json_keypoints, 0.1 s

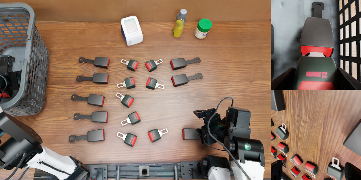R 179 -214 132, 48 32 -82, -82 -15 -55, 73. L 376 502 147, 50 -6 -86, 2 -100 8, 49. Camera 35 46 888, 35 -3 -94, -4 -100 1
{"right": {"points": [121.1, -252.0, 229.9, 217.3, -207.0, 157.2, 140.7, -221.4, 106.4]}, "left": {"points": [315.8, 509.1, 250.3, 376.9, 467.3, 149.8, 375.5, 535.8, 143.9]}}

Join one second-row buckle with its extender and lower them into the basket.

{"right": {"points": [121.1, -251.9, 230.0, 217.5, -207.0, 157.4, 140.6, -221.2, 106.5]}, "left": {"points": [329.7, 515.7, 187.6, 364.9, 479.9, 75.8, 363.6, 529.6, 70.7]}}
